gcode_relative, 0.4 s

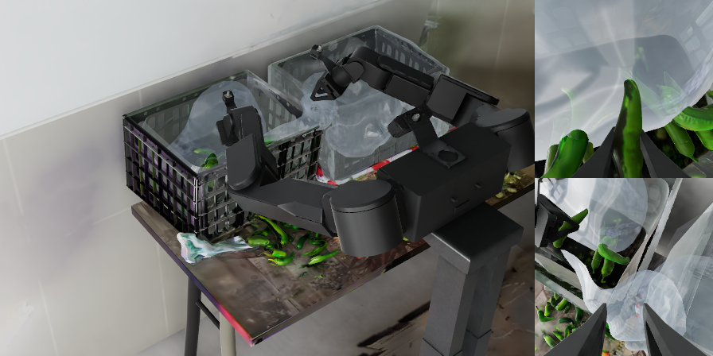R 593 -189 344, 59 31 -74, 47 -88 0, 34. L 702 16 220, 57 -19 -80, -29 -96 1, 19. Camera -803 1049 1552, 62 -47 -63, -61 -79 0

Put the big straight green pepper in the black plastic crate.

T1 G91 G1 X0.0 Y0.0 Z0.0 A0.0 B0.0 C0.0 S35.3
T2 G91 G1 X-1.1 Y0.6 Z-32.5 A-0.1 B0.6 C2.6 S14.1
